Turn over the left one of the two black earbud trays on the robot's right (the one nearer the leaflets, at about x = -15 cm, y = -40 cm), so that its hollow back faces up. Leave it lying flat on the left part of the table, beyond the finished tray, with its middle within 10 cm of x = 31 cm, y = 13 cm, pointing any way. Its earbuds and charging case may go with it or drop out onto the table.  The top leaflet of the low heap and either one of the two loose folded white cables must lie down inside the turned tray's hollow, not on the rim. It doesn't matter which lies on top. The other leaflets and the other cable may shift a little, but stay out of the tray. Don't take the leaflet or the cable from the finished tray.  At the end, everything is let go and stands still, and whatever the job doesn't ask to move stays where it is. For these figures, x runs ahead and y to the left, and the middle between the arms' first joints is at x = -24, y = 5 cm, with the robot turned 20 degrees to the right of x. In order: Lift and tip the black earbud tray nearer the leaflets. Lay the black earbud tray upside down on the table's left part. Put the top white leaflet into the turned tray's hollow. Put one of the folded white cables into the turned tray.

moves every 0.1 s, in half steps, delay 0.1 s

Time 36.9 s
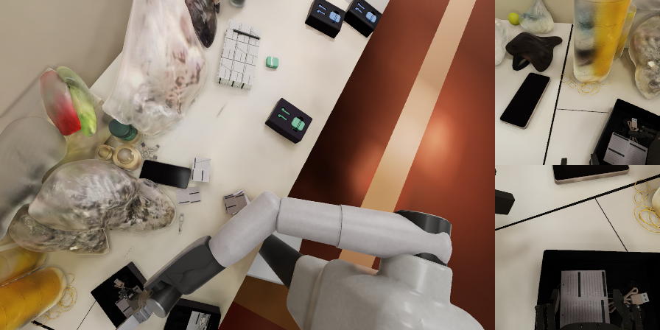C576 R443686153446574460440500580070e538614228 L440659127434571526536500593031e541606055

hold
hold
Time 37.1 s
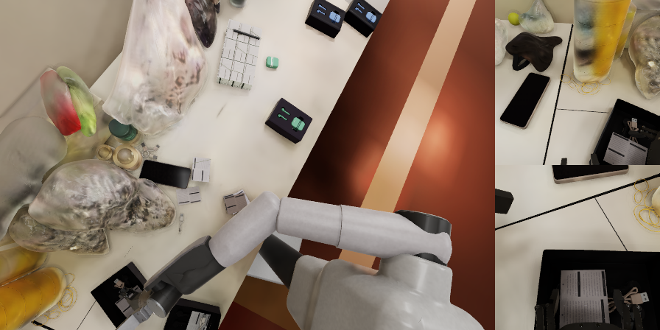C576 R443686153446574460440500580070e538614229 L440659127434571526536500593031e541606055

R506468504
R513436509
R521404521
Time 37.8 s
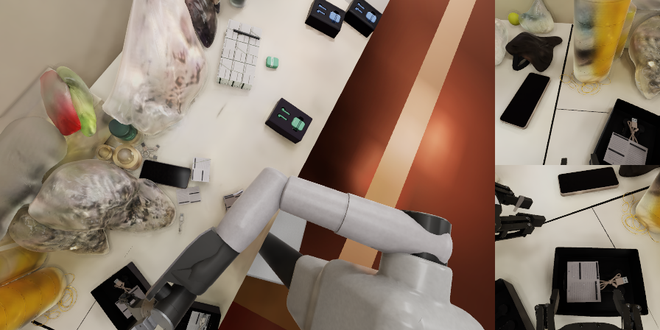C576 R452663159447575460440500580070e541610244 L440659127434571526536500593031e541606055

R503480505e505508506
hold
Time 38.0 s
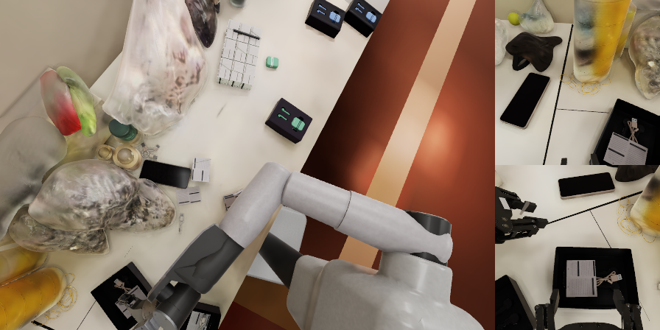C576 R453661160446574460440500580070e542611246 L440659127434571526536500593031e541606055

hold
hold
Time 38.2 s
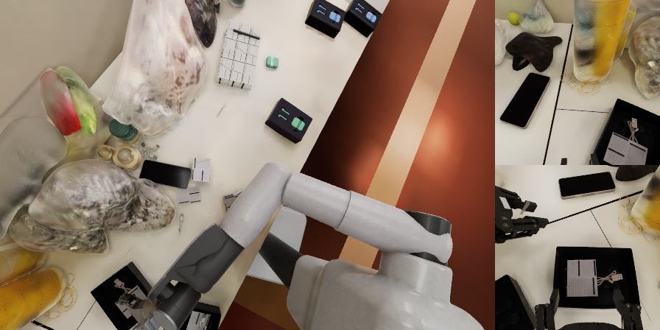C576 R453661160446574460440500580070e542611246 L440659127434571526536500593031e541606055

hold
hold
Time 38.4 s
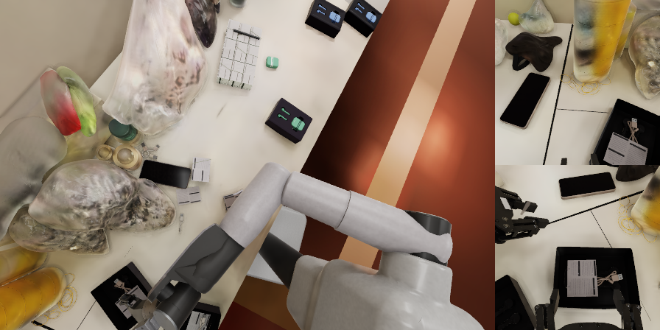C576 R453661160446574460440500580070e542611246 L440659127434571526536500593031e541606055

hold
hold
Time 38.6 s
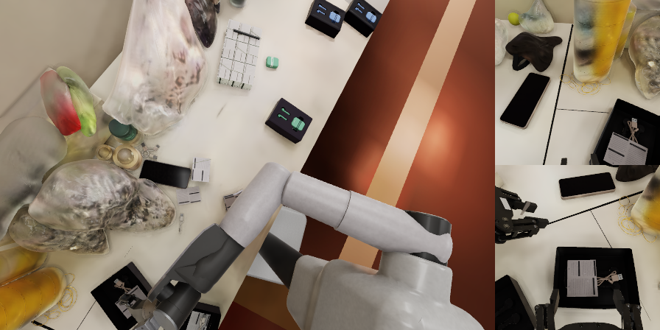C576 R453661160446574460440500580070e542611246 L440659127434571526536500593031e541606055

hold
hold
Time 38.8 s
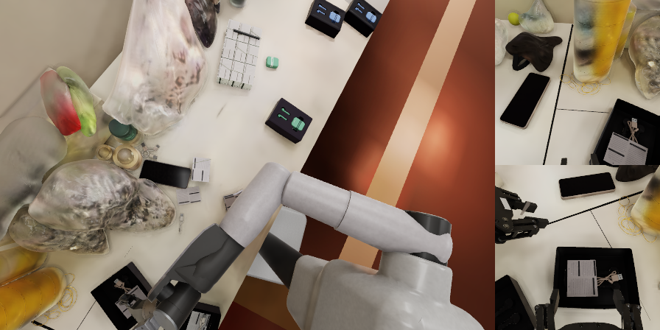C576 R453661160446574460440500580070e542611246 L440659127434571526536500593031e541606055

hold
hold
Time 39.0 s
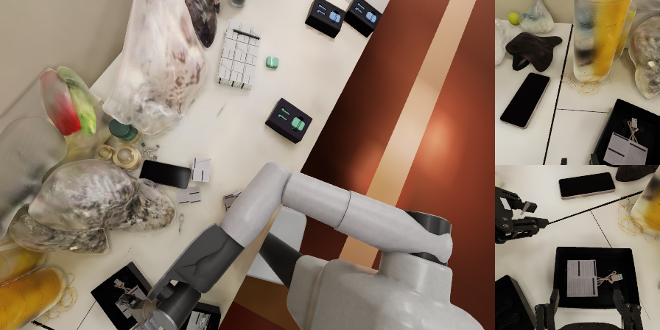C576 R453661160446574460440500580070e542611246 L440659127434571526536500593031e541606055

hold
hold
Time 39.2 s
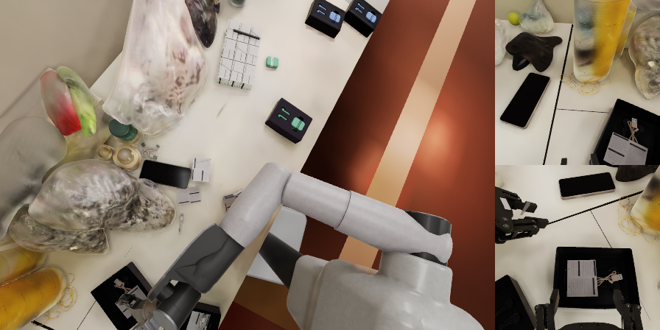C576 R453661160446574460440500580070e542611246 L440659127434571526536500593031e541606055

done
